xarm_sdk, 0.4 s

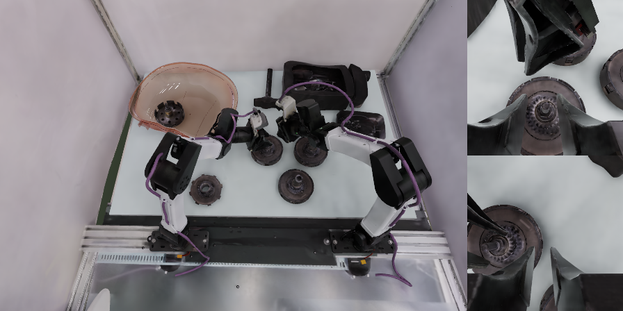R 391 -57 92, 56 55 -62, 69 -72 -2, 20. L 357 -7 99, 22 -93 -28, -97 -23 1, 35. Camera -156 64 950, 46 6 -88, 2 -100 -6
right.set_servo_cartesian([390.6, -57.2, 92.2, -178.5, -51.9, 42.7])
right.set_gripper_position(198)
left.set_servo_cartesian([357.1, -6.5, 98.5, 177.0, -73.5, -73.9])
left.set_gripper_position(348)

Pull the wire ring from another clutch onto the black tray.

right.set_servo_cartesian([393.6, -48.3, 74.0, -179.2, -54.1, 43.5])
right.set_gripper_position(199)
left.set_servo_cartesian([355.1, -7.2, 85.2, 177.7, -73.5, -74.5])
left.set_gripper_position(358)
